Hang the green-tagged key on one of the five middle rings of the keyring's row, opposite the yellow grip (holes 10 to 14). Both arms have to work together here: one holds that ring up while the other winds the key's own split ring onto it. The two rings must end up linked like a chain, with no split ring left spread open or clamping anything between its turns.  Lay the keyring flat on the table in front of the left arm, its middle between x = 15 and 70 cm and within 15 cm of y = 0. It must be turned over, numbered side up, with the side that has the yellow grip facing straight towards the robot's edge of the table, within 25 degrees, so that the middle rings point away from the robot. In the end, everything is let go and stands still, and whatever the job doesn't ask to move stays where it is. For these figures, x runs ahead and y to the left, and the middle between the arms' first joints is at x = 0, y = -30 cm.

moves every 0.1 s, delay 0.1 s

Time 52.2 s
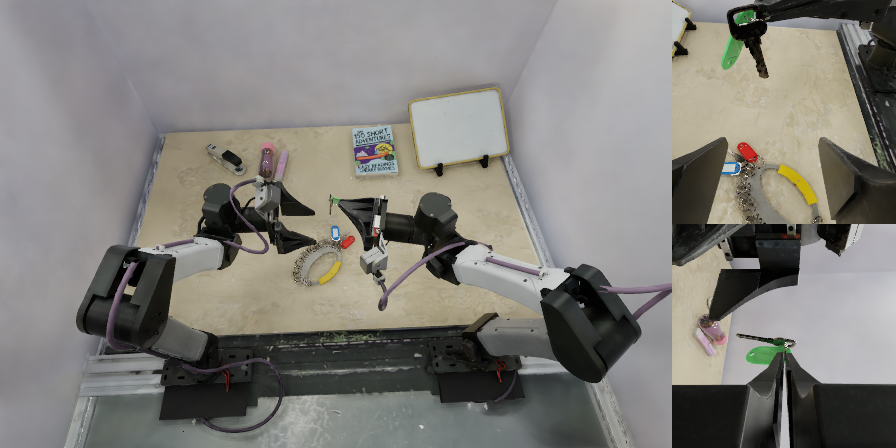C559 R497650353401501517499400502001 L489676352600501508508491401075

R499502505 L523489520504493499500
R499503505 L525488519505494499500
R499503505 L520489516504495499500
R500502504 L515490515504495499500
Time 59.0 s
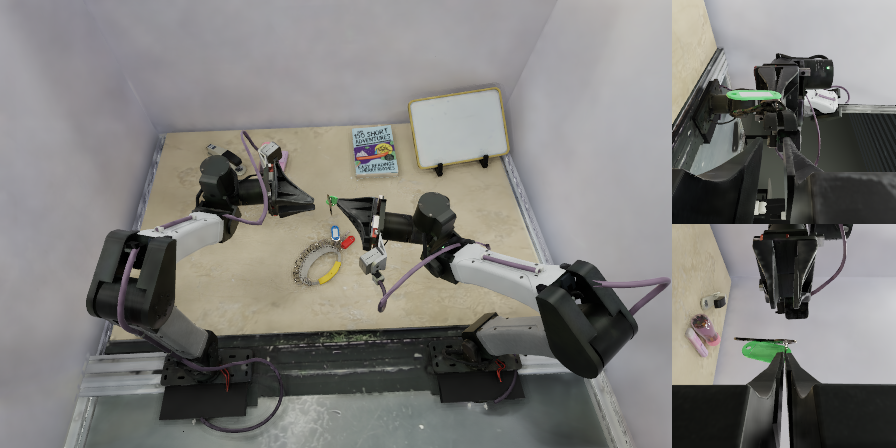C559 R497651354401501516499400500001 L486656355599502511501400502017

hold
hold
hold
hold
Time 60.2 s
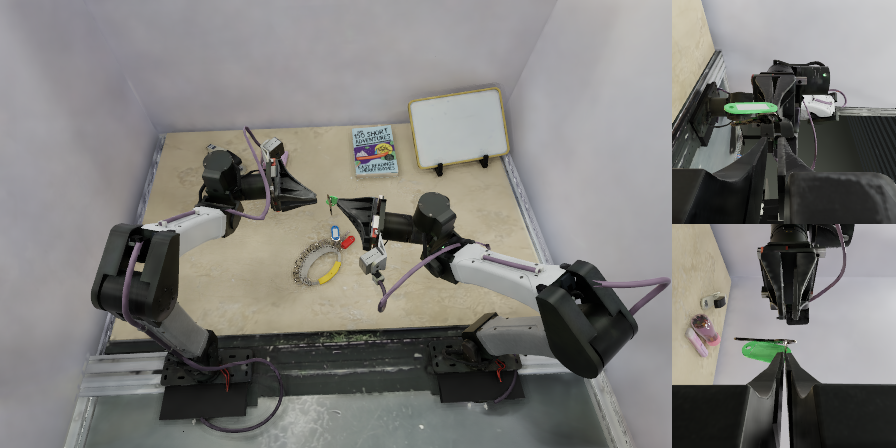C559 R497651354401501516499400500001 L488655358599501510501400504008

L506502504
L507502502
L507502501
L508502502
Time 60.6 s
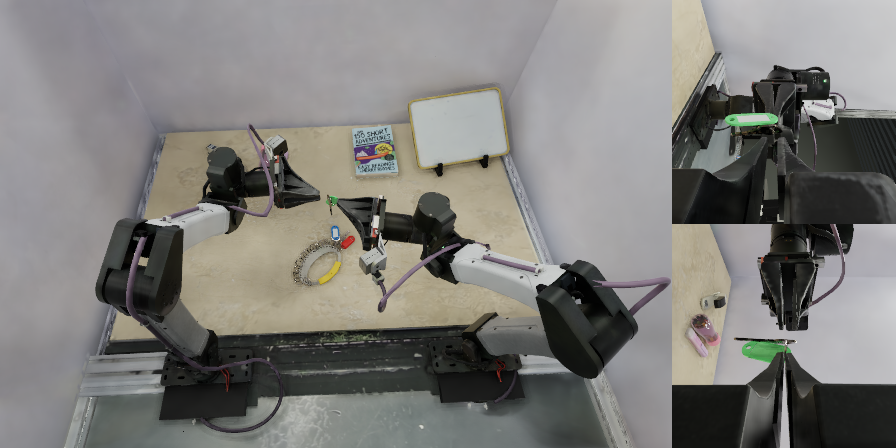C559 R497651354401501516499400500001 L490655359599501510501400504008

L508503502
L508502503
L505502502
L502503502
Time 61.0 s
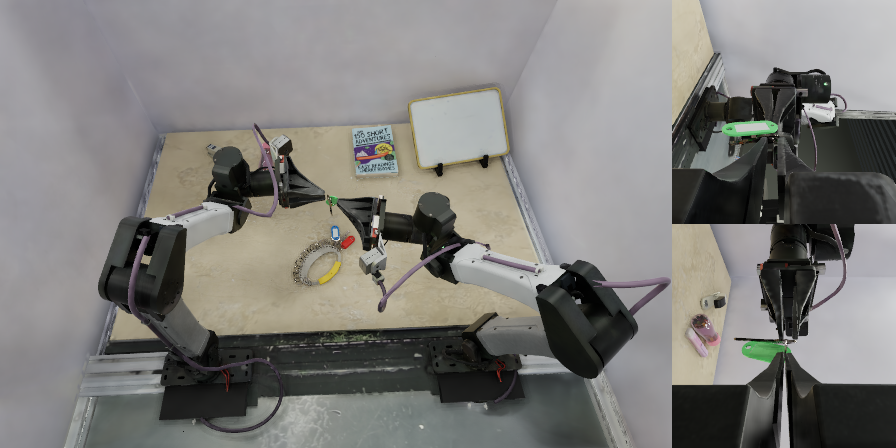C559 R497651354401501516499400500001 L492655360600501510501400504008

L500503502
L500503502
L500503501
L500502501
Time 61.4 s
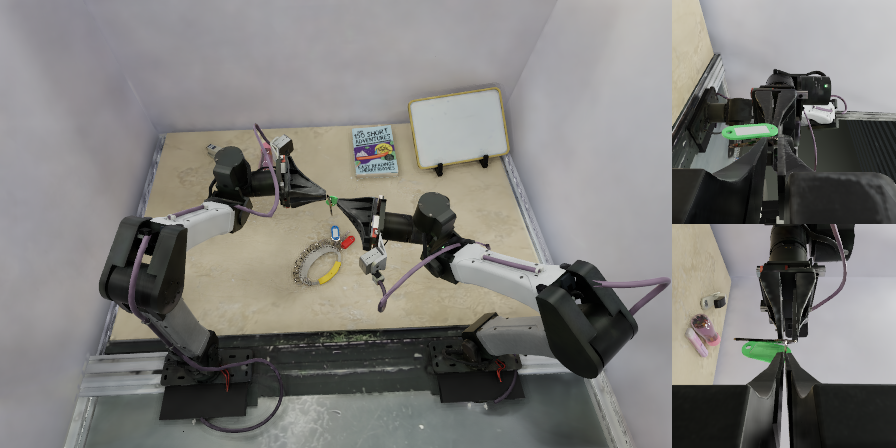C559 R497651354401501516499400500001 L493656360599502510501400505008

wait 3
L499500504
L499500507
L501500508
L503500506
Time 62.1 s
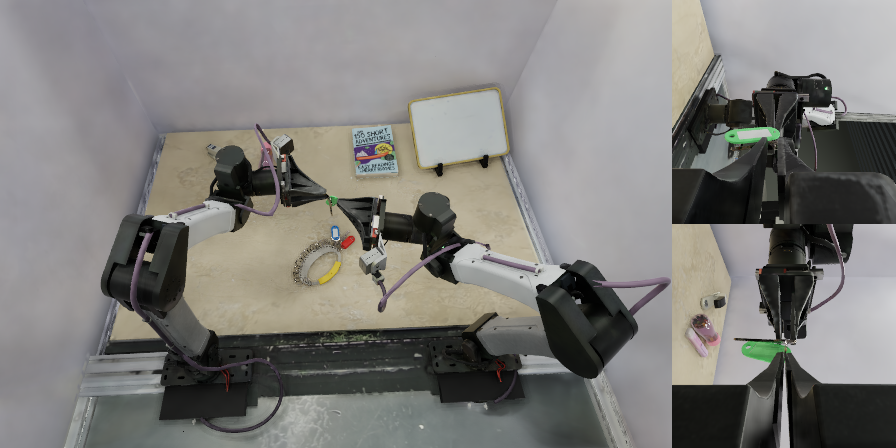C559 R497651354401501516499400500001 L493656362599502510501400505008

L503500500
L501499497
L500499494
L498499492
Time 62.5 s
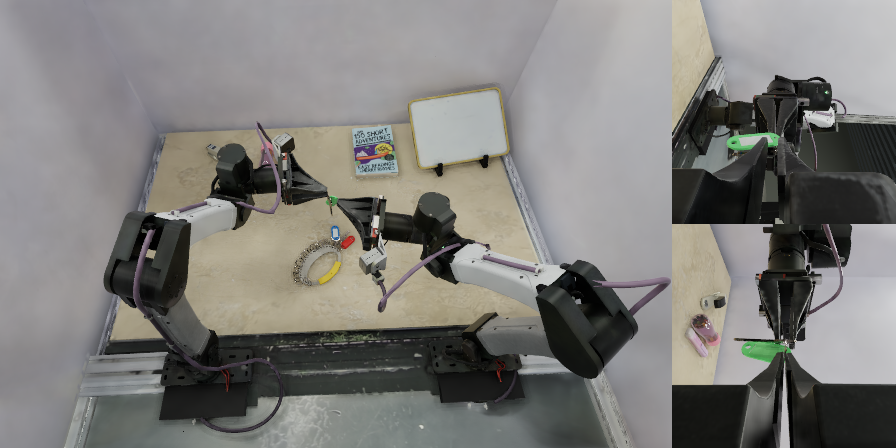C559 R497651354401501516499400500001 L493657362599502511501400506008

L497499491
L495499489
L495499487
L494499485
L494496484
L494494483
L495494486
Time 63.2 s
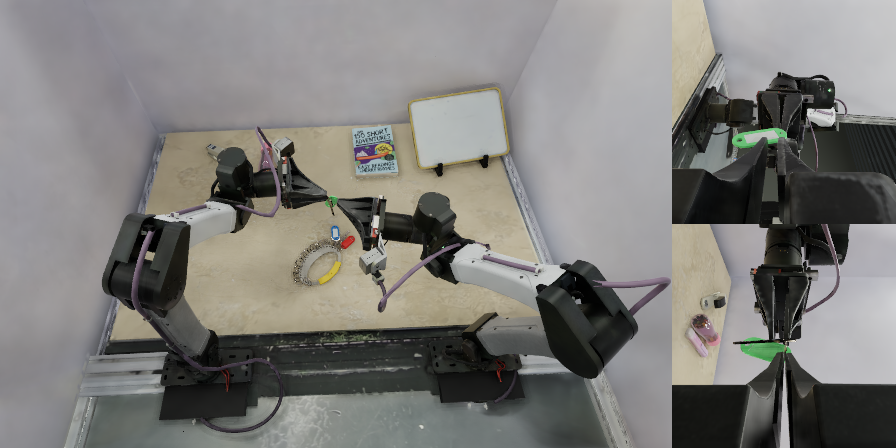C559 R497651354401501516499400500001 L493657360599502511502400507008

L496494488
L497495490
L497496491
L497496491
L497496491
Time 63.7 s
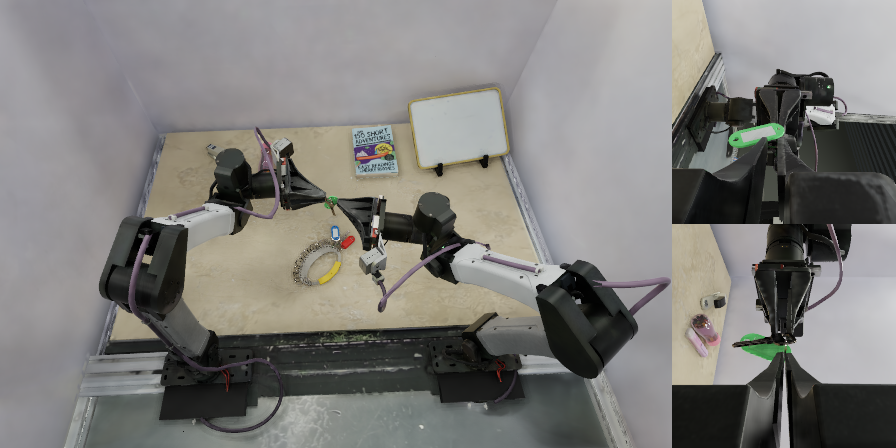C559 R497651354401501516499400500001 L493657359599502511502400507008

L497496492
L498496495
L499499498
hold
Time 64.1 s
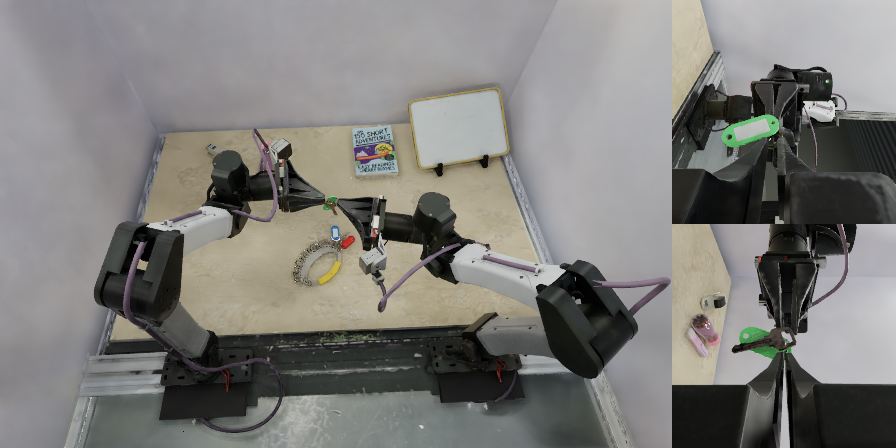C559 R497651354401501516499400500002 L492656357599502511501400505008

hold
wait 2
L500501498
L501501496
L502501494
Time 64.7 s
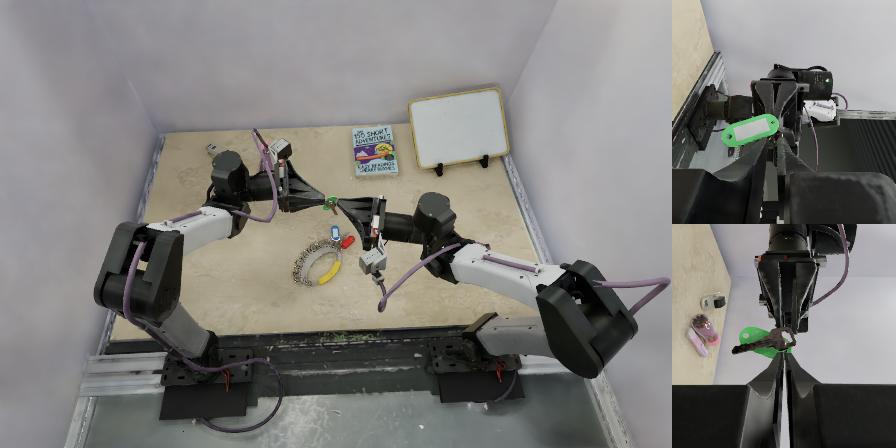C559 R497651354401501516499400500002 L492656357599502511501400505008

L502499492
L504497494
L505496496
L507497498
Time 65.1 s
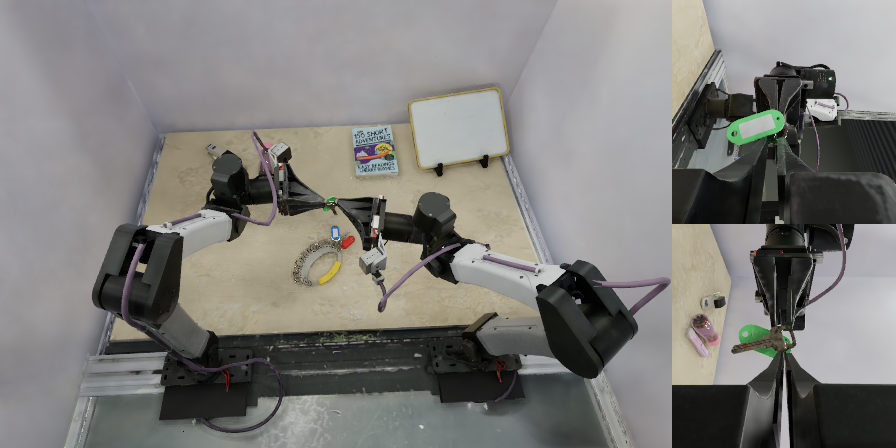C559 R497651354401501516499400500002 L492657355599502510502400505008

L506497501
L507497503
L507497504
L506497504
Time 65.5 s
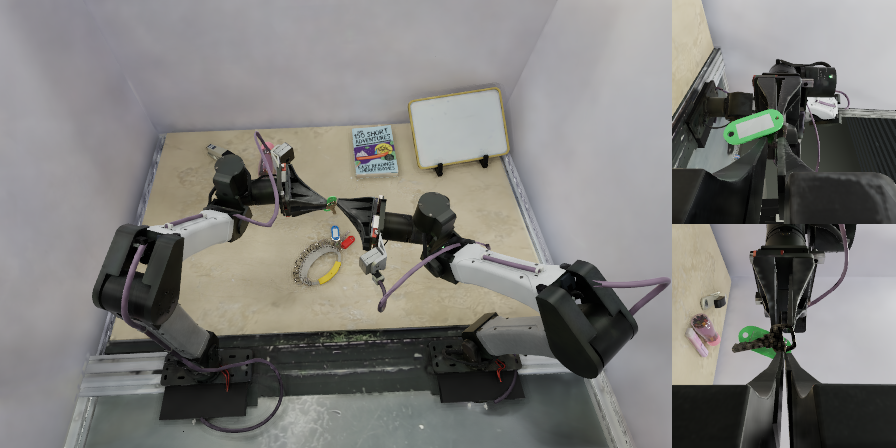C559 R497651354401501516499400500002 L493657355600502510502400505008

L505497505
L504497505
L504497505
L504497505
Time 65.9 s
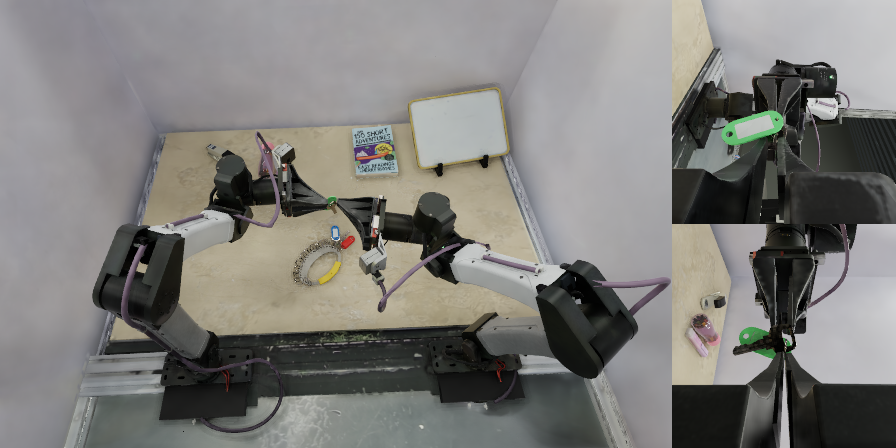C559 R497651354401501516499400500002 L494657355599502510502400505008

L503497504
L502498504
L501500503
L501502502
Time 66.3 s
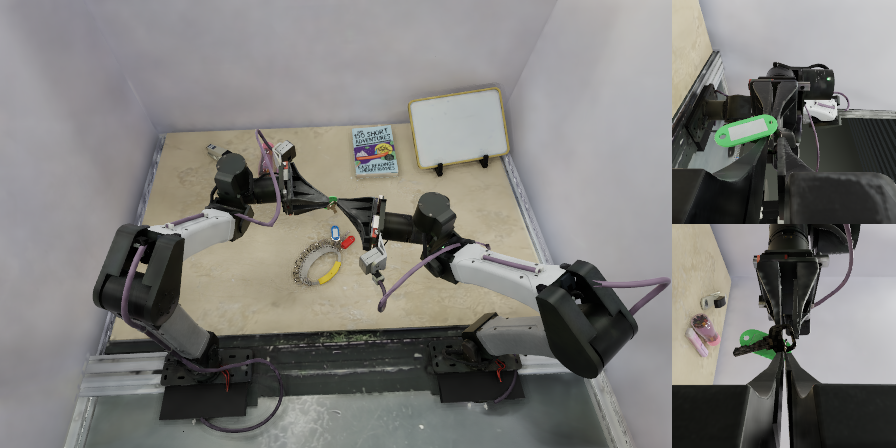C559 R497651354401501516499400500002 L494655355599501510501400503008

L501503502
L500503501
hold
hold
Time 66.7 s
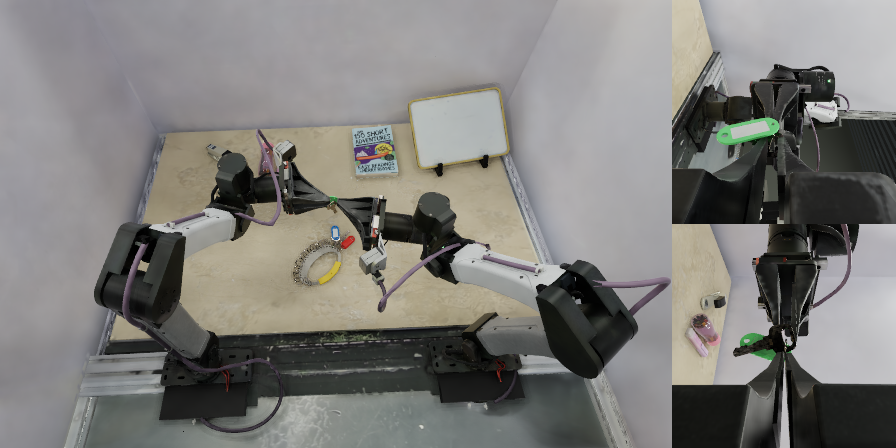C559 R497651354401501516499400500002 L494656356599502511501400504008

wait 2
L501500500
L502500500
L503500500
L503500500
L503500501
L502500501
hold
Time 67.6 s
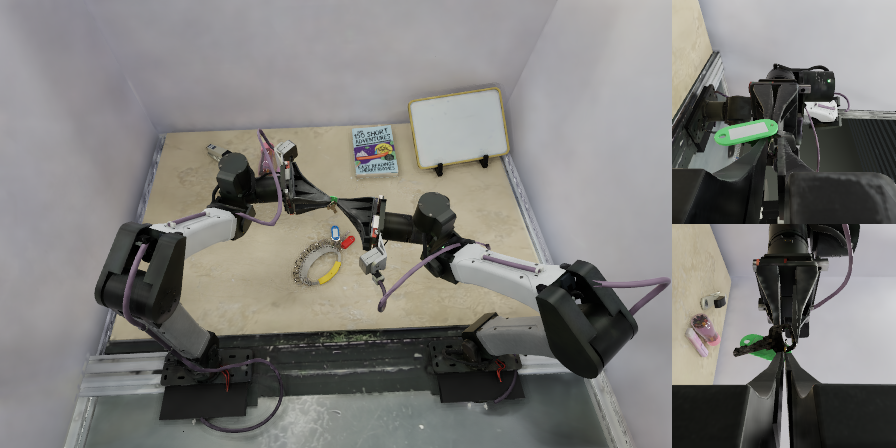C559 R497651354401501516499400500002 L495656356599501510501400504008

hold
hold
hold
hold
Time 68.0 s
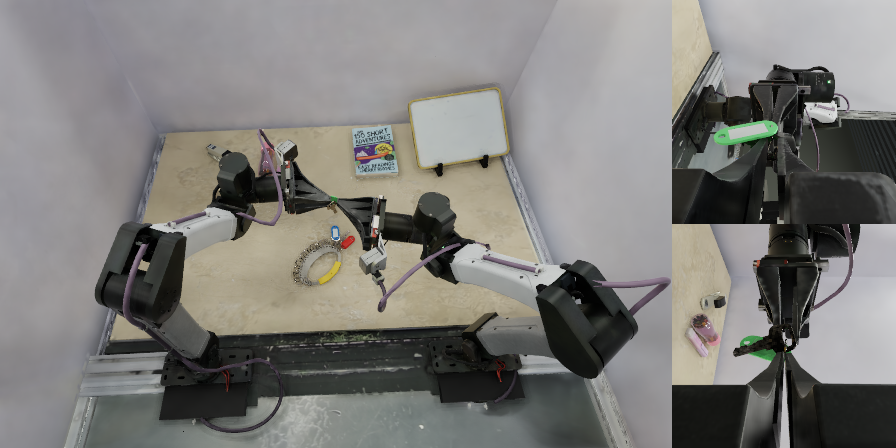C559 R497651354401501516499400500002 L495656356599502510501400504008

hold
hold
hold
hold
L500501500
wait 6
L499500500500500500492
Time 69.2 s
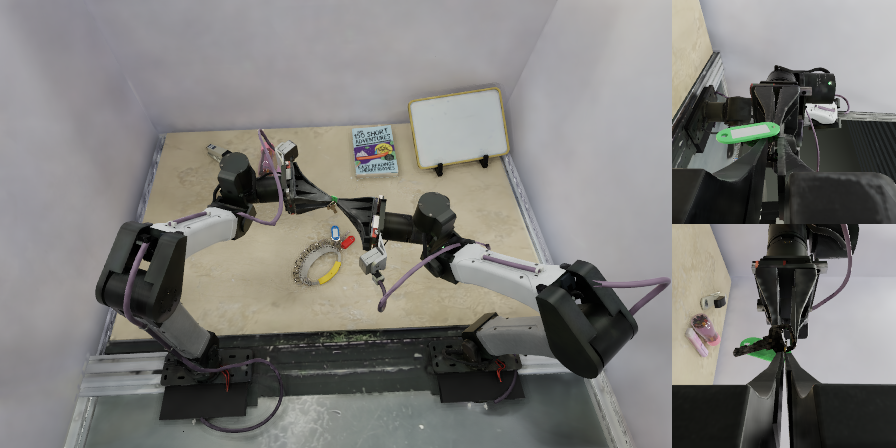C559 R497651354401501516499400500002 L495656356599502511501400505008

L499500500500500500492
hold
hold
hold
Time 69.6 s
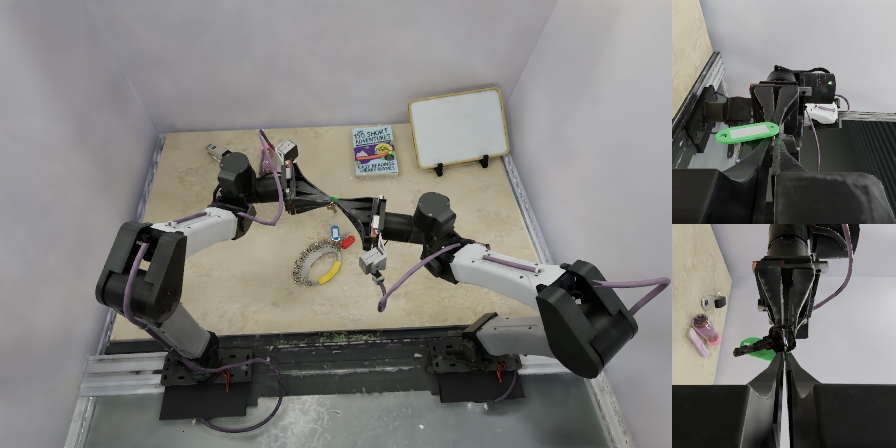C559 R497651354401501516499400501001 L495656356599502511501400505003

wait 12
L500500499500500500514
L500500500500500500506
hold
hold
hold
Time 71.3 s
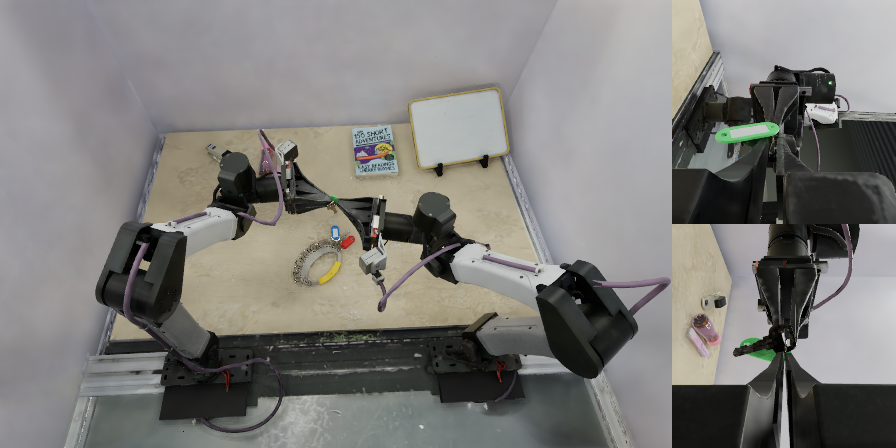C559 R497651354401501516499400501001 L495656356599502511501400505007

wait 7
L500500499
L500500498
L500500498
L500500497
L500500497
L499500498
L499500497
L499500497
L500500497
L499500497
L499500498
L500499498
L500499498
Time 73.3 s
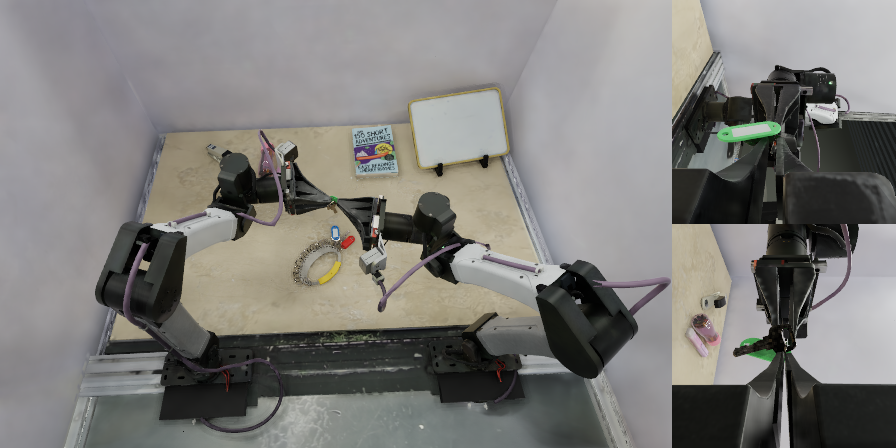C559 R497651354401501516499400501001 L495656356599502511502400505007

hold
hold
hold
hold
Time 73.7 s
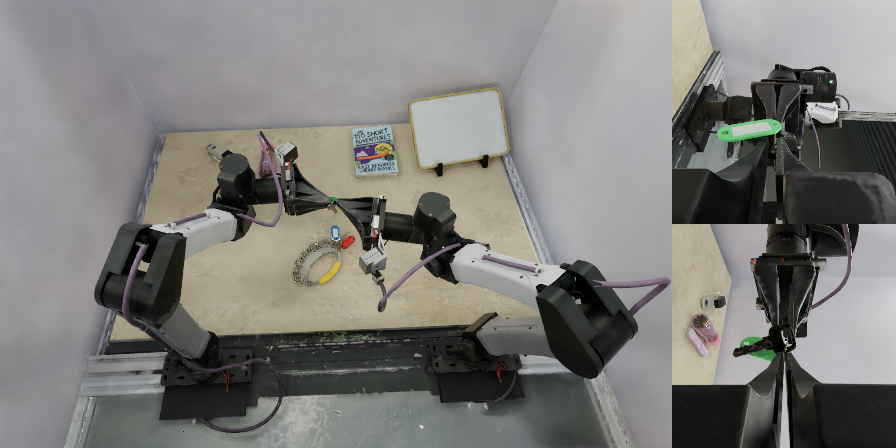C559 R497651354401501516499400501001 L495656355599502511502400505007

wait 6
L500499500500500500493
L500499500500500500493
hold
hold
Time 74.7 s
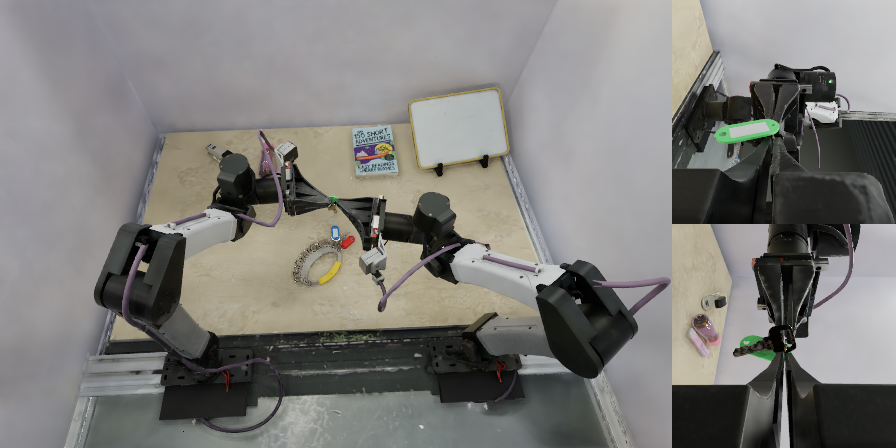C559 R497651354401501516499400501001 L495656355599502511501400505002

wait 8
R500500500500500500514
R500499500500500500507
R500500500500500500506
hold
hold
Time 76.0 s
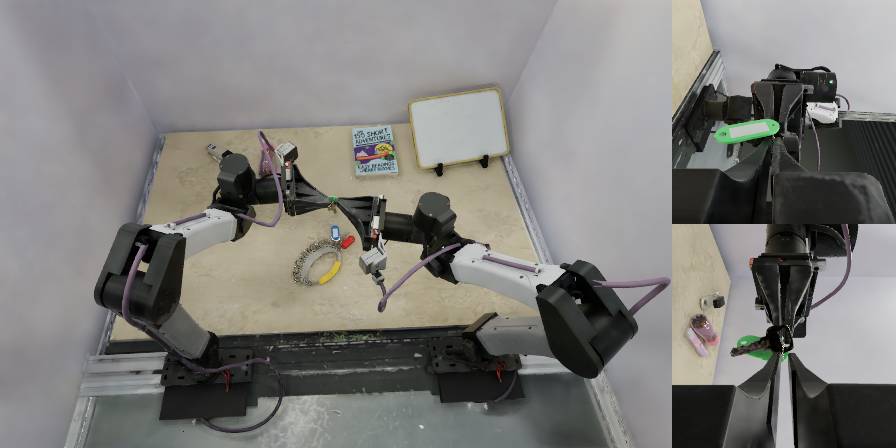C559 R497651354401501516499400500007 L495656355599502511502400505002

hold
hold
R500501500499500500505
R500501500499500500505
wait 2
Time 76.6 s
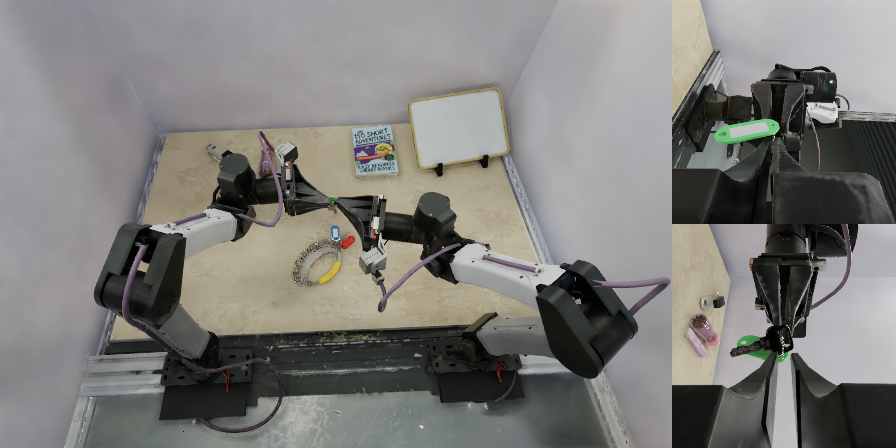C559 R497651354401501516499400500011 L495656355599502511502400505002

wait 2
R503501499
R506501499
R512501497
R517501495
R516503493
R514509491497498499500
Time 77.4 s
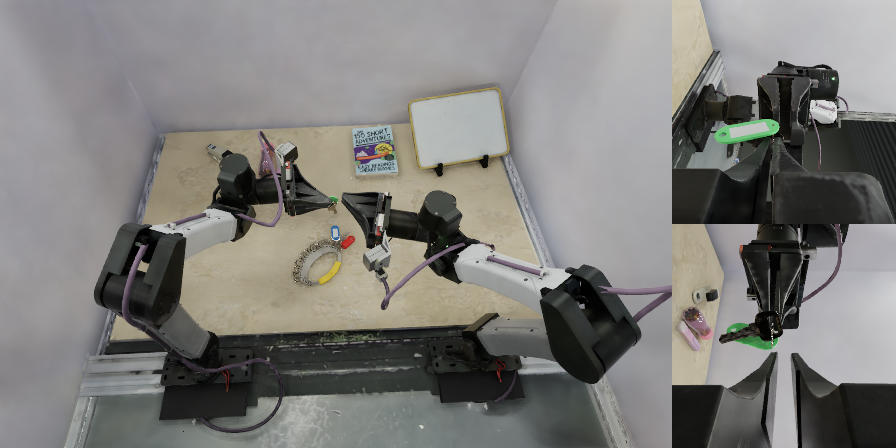C559 R500648355402499519501400497011 L495656355599502511502400505002

R511514491495498498500
R511516492495498497500
R511514492495498498500
R510513492495498498500
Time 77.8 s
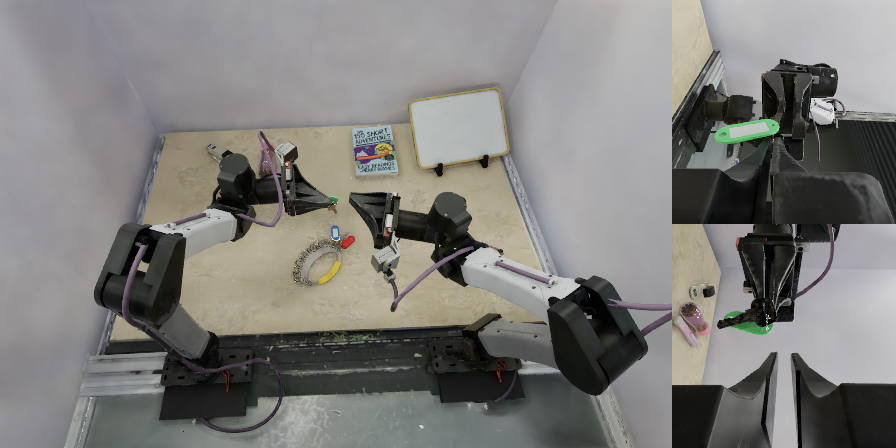C559 R504647354402498519501400497011 L495656355599502511502400505002

R510515492495498498500
R507515493495498498500
R504515494495498498500
R502515494495498498500
